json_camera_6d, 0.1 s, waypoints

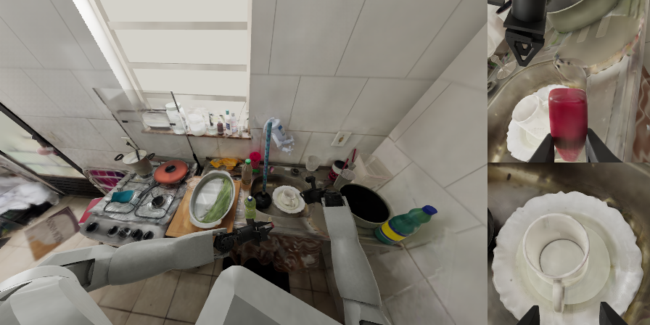R 354 183 803, -20 8 98, 96 -19 21, 34. L 114 275 597, 90 -9 43, 23 93 -28, 18. Base. Head 25 46. Camera 800, 0 -71 -70
{"right": {"position": [0.354, 0.183, 0.803], "rotation": [-0.203, -0.979, 0.036, 0.959, -0.191, 0.209], "gripper": 0.034}, "left": {"position": [0.114, 0.275, 0.597], "rotation": [0.372, -0.355, -0.858, 0.233, 0.930, -0.284], "gripper": 0.018}, "base": [0.000, 0.000, 0.000], "head": [0.434, 0.809]}

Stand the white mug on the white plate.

{"right": {"position": [0.373, 0.156, 0.780], "rotation": [-0.188, -0.982, -0.013, 0.962, -0.187, 0.200], "gripper": 0.047}, "left": {"position": [0.124, 0.273, 0.600], "rotation": [0.354, -0.417, -0.837, 0.280, 0.901, -0.331], "gripper": 0.000}, "base": [0.000, 0.000, 0.000], "head": [0.434, 0.810]}
